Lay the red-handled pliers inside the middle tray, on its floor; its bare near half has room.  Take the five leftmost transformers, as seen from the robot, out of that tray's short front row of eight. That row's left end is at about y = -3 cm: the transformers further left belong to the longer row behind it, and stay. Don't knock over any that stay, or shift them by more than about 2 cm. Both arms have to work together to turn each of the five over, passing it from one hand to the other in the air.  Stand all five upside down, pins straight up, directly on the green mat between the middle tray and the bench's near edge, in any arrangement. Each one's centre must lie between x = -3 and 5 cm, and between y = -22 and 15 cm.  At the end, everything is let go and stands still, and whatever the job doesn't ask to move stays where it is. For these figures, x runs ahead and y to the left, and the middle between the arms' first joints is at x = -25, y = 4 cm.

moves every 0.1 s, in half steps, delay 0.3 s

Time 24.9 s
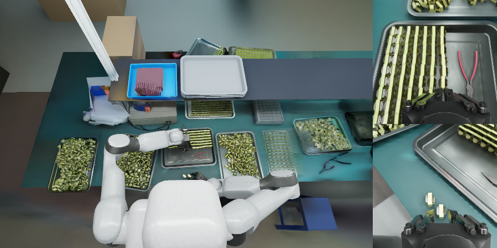C566 R511833299461587532563500578028e619719271 L518831347542591505510501400006e419717313

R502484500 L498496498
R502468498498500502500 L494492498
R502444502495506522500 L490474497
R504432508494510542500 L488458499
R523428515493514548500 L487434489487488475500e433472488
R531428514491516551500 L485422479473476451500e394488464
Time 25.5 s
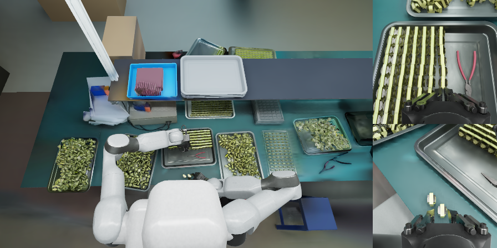C566 R510829298458585530563504578028e621716268 L518830346542591504509500400006e417716313

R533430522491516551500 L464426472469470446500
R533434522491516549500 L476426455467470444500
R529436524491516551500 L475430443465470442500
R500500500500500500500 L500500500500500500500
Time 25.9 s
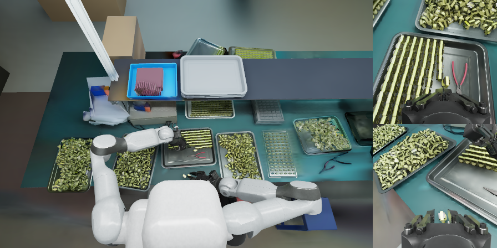C566 R509815298433569529562530573028e629704256 L515819345557582501517489402003e406713310

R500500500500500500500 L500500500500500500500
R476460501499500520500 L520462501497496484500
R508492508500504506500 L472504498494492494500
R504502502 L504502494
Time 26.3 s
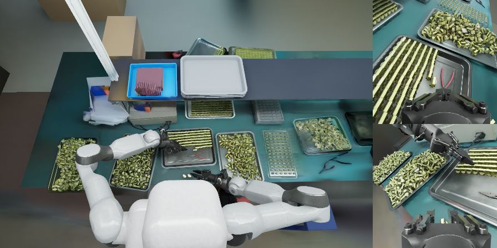C566 R514808301422554532559546566028e631698250 L509812338575566499527468409002e390717299

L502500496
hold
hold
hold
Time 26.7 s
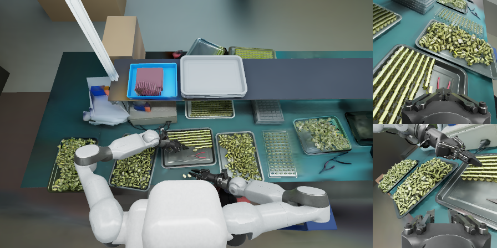C566 R511803301418548532555551566028e631698250 L512806339580560500526465410002e388717298

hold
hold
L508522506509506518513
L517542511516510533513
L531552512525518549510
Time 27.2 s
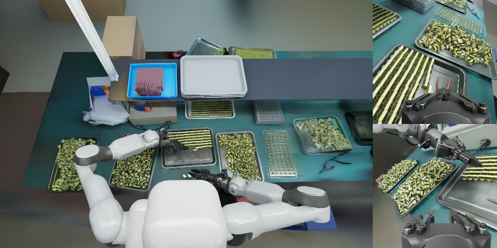C566 R511802301418548532555551566028e631698250 L512807339580560499526465410002e390717299

L525568513529520560500
L527562509527518549500
L519558509520514537500
L505554512509506522500e567492524
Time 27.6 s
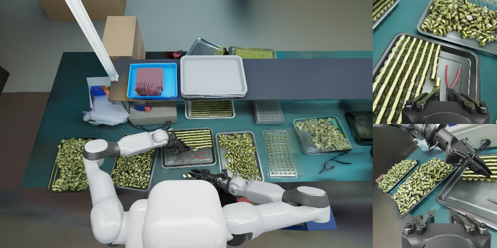C566 R511802301418548532555551566028e631698250 L515817340560580502525484404014e399715306

L510544507502502506500e547494515
L497532514
L501520510
L506510504
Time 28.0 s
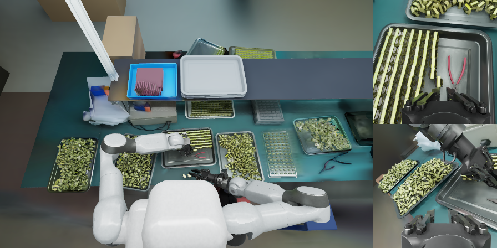C566 R511802301418548532555551566028e631698250 L520828340543590507518499402015e416715313

L508506502e521486509
L504502502e517482509
L498498508
L496498508
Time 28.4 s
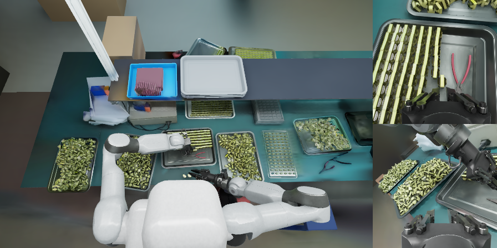C566 R511802301418548532555551566028e631698250 L520832341542590507519499402015e419715314

L498498506
L498498504
L498498504
hold
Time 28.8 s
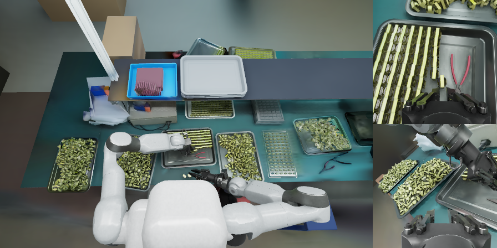C566 R511802301418548532555551566028e631698250 L521832341542591507519499402015e421713315

hold
hold
L502500502
L504500502
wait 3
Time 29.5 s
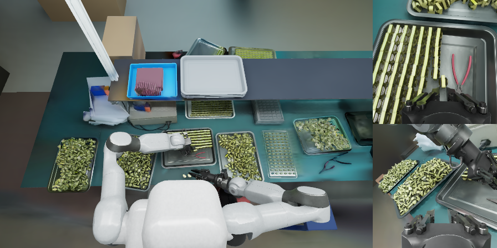C566 R511802301418548532555551566028e631698250 L520831342542591508519500402015e421713315

hold
L502500498500500500491
L502500498500500500491
L502500498500500500494
hold
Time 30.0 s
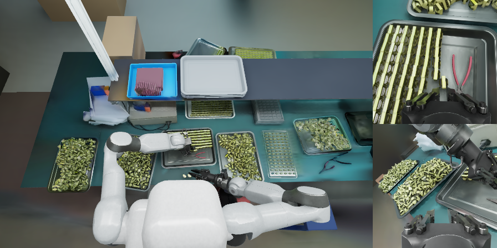C566 R511802301418548532555551566028e631698250 L521831342542591508519500402015e421713315

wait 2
R502492500 L496496498
R504484500 L494492496
R504472502499502510500 L490474499
R504464504497504518500 L488456501
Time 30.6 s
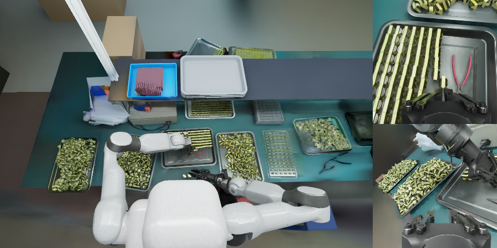C566 R511802301418548532555551566028e631698249 L521831342542591508519500402006e421713315

R512466505495506524500 L486434493491490476500e433464492
R514464505493506526500 L483424483477478453500e390482468
R516464505492508529500 L463426478471472446500
R516458507494508532500 L470426466471474442500
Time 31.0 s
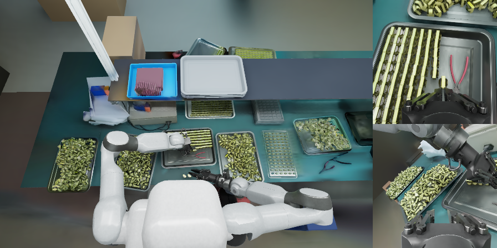C566 R511795300414540533551557564028e631696247 L520825340545589507520497402006e416710314

R517460511492508533500 L471430453469474442500
R515462515492508533500 L469432454469472442500
R509464526494508534500 L469434454469472440500e414552401
R506470532492508534500 L467434452469472442500e428556400
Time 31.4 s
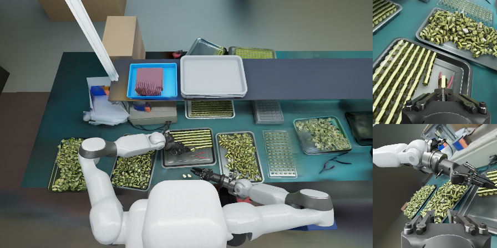C566 R514786302409521536539571558028e631696247 L515809336575566503531468410006e393711303

R492482538492508534500 L467436452469472442500
R482488541494506532500 L469434452471474440500
R472496534496504528500 L471438452469474442500
R469496528495504526500 L473438451469472444500
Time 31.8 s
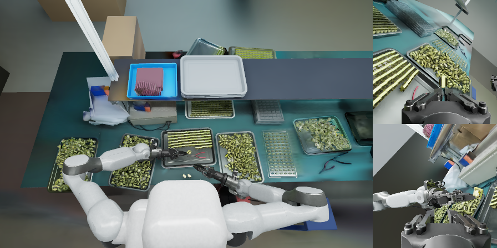C566 R516778307409500541523582552028e630701251 L509794327595529509526437427006e376720285

R469498520495504524500 L490442460473476449500e494550434
R471498516497504520500 L504454468478480455500e507554448
R480500507499502512500 L507472486489488475500
R490500503 L503494490496498494500
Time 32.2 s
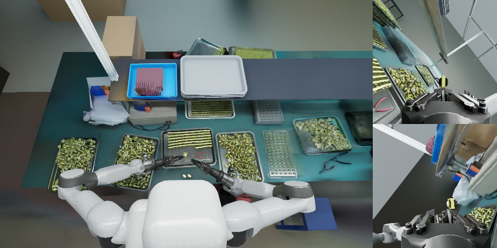C566 R512775314413483546509587548028e626712258 L504780318596491526507416446006e371727271

L498498502
hold
hold
hold
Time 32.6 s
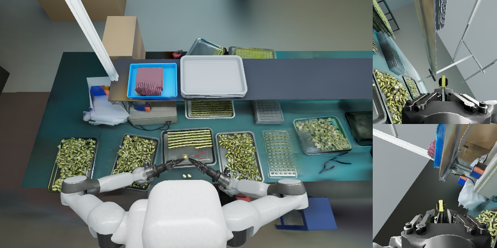C566 R509775315414478547503588547028e624717261 L504776315592480534498411454006e372733265

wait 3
R486496507
R471494516
R467490516
R471488512
R482492507
R490492503
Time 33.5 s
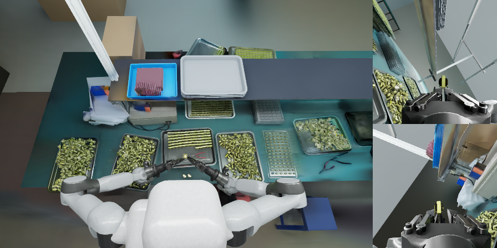C566 R506775317415478547503588547028e623718262 L504775315592480534498412453006e372733265

R496496500500500500483
R496496500500500500483
R498496500500500500487
R498498500500500500494
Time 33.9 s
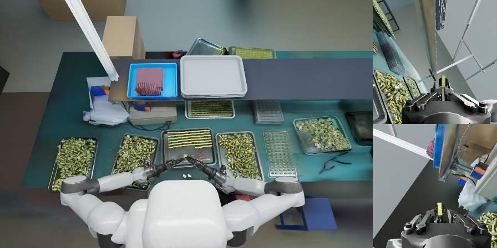C566 R503775319415478547503588547026e622719263 L504775315592480534498412453006e372733265

R500498500500500500494
R500498500500500500494
R500500500500500500504 L500500500500500498509
L500500500500500498509
R514508491502498492500 L490516509507506512507
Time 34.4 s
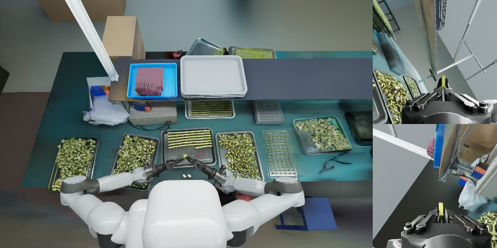C566 R503774319415478547503588547018e622719263 L504776316592480534498412453006e372733265

R525514483503496484500 L479532521511510523500
R541532472508492462500 L489546549524518543500
R546544461511488443500 L508556564531526556500
R550554465512488435500 L522548573535530560500
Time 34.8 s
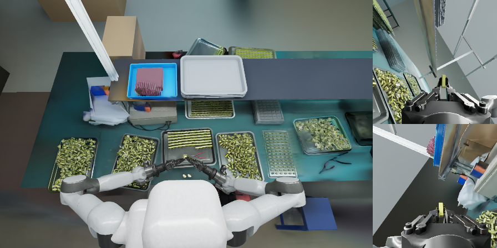C566 R504775317413481546506588548018e623717262 L504777315594483530500413451014e372732267

R546558467514488433500 L528550571535530560500e530472570
R538562470514488433500 L530552564535530558500e542478570
R535562472514486433500 L532552564535528558500
R525564475514486435500 L533554560535530558500
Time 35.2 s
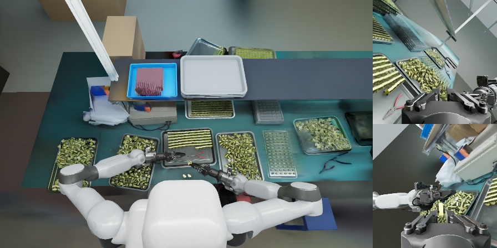C566 R511787309408515537534576556018e629703254 L506789326598518510520430432015e374723279

R519564479514486435500 L533558552535530558500
R509566479512484435500 L531564548535530560500
R503566482513484437500 L530568542535530560500
R491568484513482439500 L530570536533530560500e626472575
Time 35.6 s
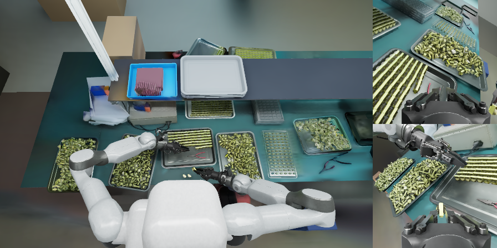C566 R518803303423555531560545566018e632695247 L513802337582557499527460412015e386718295

R483572483513480439500 L526576531533530560500
R473564483506486468500 L525568523520518535500
R465558480500492496500 L519564515507506510500
R493556488 L501562514
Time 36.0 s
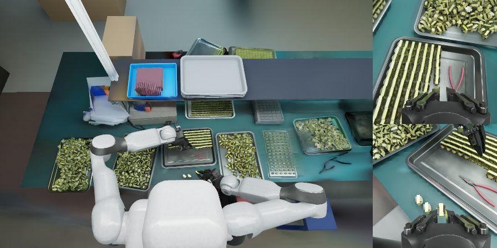C566 R524819302456584532566506575018e629701255 L519816344550586502516494401015e407713311

R500544492 L504552502e532512502
R498528494 L506532502e528500506
R500522496 L502522506
R500512496 L505508510
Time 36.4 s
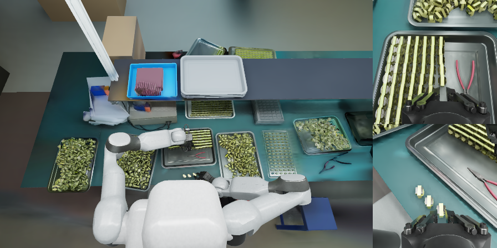C566 R520830300461586532563499578018e624711265 L523828346542590505511501401015e421715314

R502508496 L506504504
R500504494 L504504500
R500504494
R500504496
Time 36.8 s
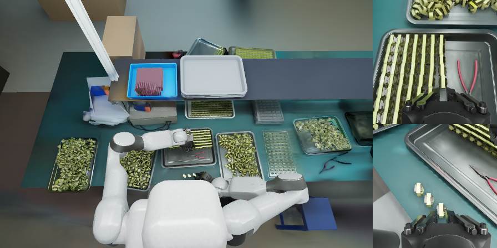C566 R520832300461586532563499578018e623713266 L524831347542591505511501401015e425715315

R500504496
R500502498
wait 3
R500500500500500500514 L500500500500498500491
R500500500500500500512 L500500500500500500491
R500500500500500500509 L500500500500500500494
